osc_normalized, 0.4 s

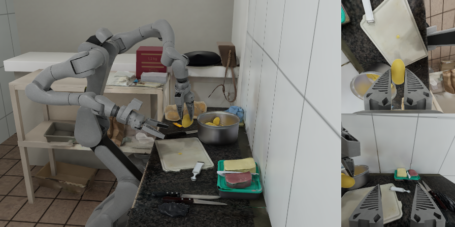R 357 -273 206, 93 -3 -36, -2 -100 3, 119. L 449 -6 179, 10 27 -96, -96 26 -2, 48. Camera 539 -1766 847, -10 93 -34, 99 10 0

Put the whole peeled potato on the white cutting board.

[0.000, 0.000, 0.000, 0.000, 0.000, 0.000, -0.98, -0.022, -0.018, -0.348, 0.082, 0.020, -0.004, 0.32]
